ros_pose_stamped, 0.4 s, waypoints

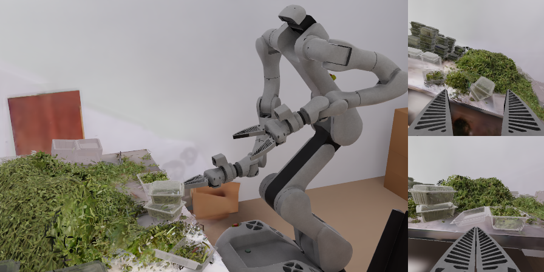R 500 9 20, 99 13 -8, 13 -99 0, 0. L 347 258 268, 94 0 -34, 11 -95 31, 119. Camera 1027 1683 884, -32 -88 -34, -94 35 0
right_pose: {position: {x: 0.5000, y: 0.0089, z: 0.0198}, orientation: {x: -0.733, y: -0.046, z: -0.678, w: 0.043}}
right_gripper: {position: 0.0000}
left_pose: {position: {x: 0.3470, y: 0.2576, z: 0.2682}, orientation: {x: 0.808, y: 0.134, z: 0.565, w: 0.097}}
left_gripper: {position: 0.1190}

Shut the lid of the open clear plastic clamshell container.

right_pose: {position: {x: 0.5014, y: 0.0109, z: 0.0232}, orientation: {x: -0.730, y: -0.047, z: -0.680, w: 0.044}}
left_pose: {position: {x: 0.3470, y: 0.2576, z: 0.2682}, orientation: {x: 0.808, y: 0.135, z: 0.565, w: 0.096}}
